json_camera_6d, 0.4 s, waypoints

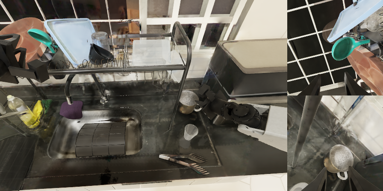R 246 16 623, -33 -25 91, 66 -75 3, 31. L -317 -131 357, -1 -71 70, -25 68 69, 34. Base. Head 0 49. Camera 786, 0 -66 -75
{"right": {"position": [0.246, 0.016, 0.623], "rotation": [-0.672, -0.614, -0.414, 0.664, -0.747, 0.031], "gripper": 0.031}, "left": {"position": [-0.317, -0.131, 0.357], "rotation": [0.969, 0.167, 0.179, -0.245, 0.683, 0.688], "gripper": 0.034}, "base": [0.000, 0.000, 0.000], "head": [0.000, 0.852]}

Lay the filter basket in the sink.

{"right": {"position": [0.187, -0.007, 0.533], "rotation": [-0.668, -0.568, -0.481, 0.551, -0.812, 0.193], "gripper": 0.032}, "left": {"position": [-0.317, -0.131, 0.357], "rotation": [0.970, 0.167, 0.179, -0.245, 0.683, 0.688], "gripper": 0.035}, "base": [0.000, 0.000, 0.000], "head": [0.000, 0.851]}
